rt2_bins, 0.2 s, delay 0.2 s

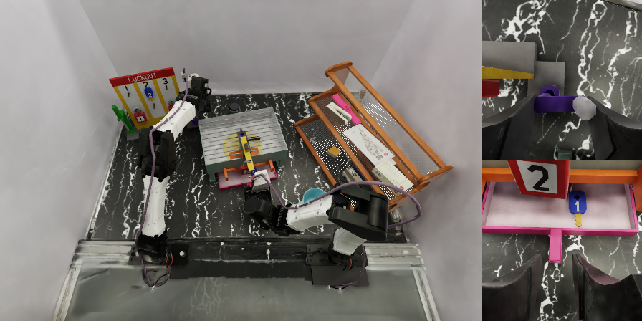R 223 -26 57, 90 23 -36, 24 -97 -2, 36. L 588 216 98, 72 25 -65, 31 -95 -2, 57. Camera -192 2 962, 51 2 -86, 1 -100 -2

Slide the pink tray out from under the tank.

0 127 131 126 128 127 128 154 128 128 128 128 128 128 209
